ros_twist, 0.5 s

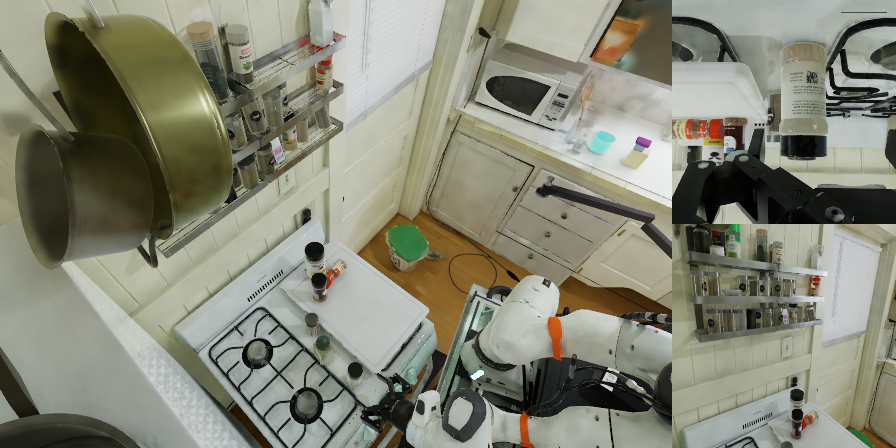R 286 291 114, 86 -21 -46, 24 97 -1, 87. Camera 228 571 1165, 31 -55 -77, -87 -49 0

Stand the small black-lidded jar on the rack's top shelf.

twist: {linear: {x: 0.052, y: -0.021, z: -0.026}, angular: {x: 0.00, y: 0.00, z: 0.00}}
gripper: {position: 0.087}
